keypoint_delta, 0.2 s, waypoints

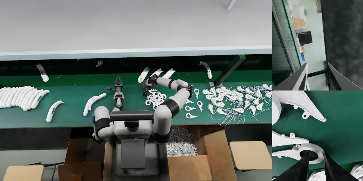R 90 1175 638, 7 99 15, -95 1 32, 23. L -175 1053 676, -5 -22 97, 13 -97 -21, 29. Camera 1194, -2 89 46, 100 2 0

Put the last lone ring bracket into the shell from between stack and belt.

R498501501501501501492499503 L500500500500496499499505501
